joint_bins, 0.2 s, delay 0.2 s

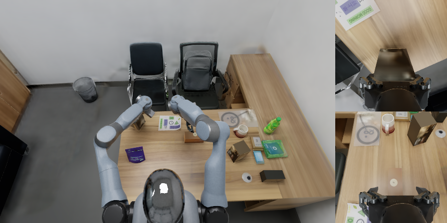R joints -115 -87 56 68 -127 31 71, 571 -196 204, -1 -39 -92, -100 -2 2, 103. L joints 141 73 -95 -53 3 7 77, 693 223 137, 22 33 -92, -86 52 -2, 93. Camera -89 -14 1349, 57 0 -82, -1 -100 -1

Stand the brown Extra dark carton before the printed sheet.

128 128 128 128 128 128 128 255 129 128 128 128 129 128 128 130
